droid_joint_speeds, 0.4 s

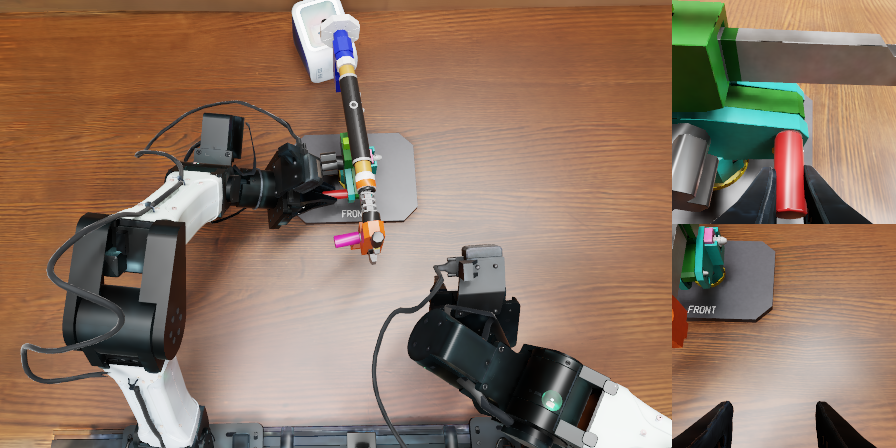R joints 59 53 42 -51 37 47, 200 -115 171, 73 2 -69, 4 -100 1, 42. L joints -7 115 63 -15 63 60, 364 49 78, 6 -91 -42, -99 -10 6, 14. Camera 49 44 896, 31 -1 -95, -2 -100 0

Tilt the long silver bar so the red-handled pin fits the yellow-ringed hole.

[0.00, 0.00, 0.00, 0.00, 0.00, 0.00, 0.57, 0.03, 0.16, 0.29, -0.50, 0.06, 0.39, 1.00]
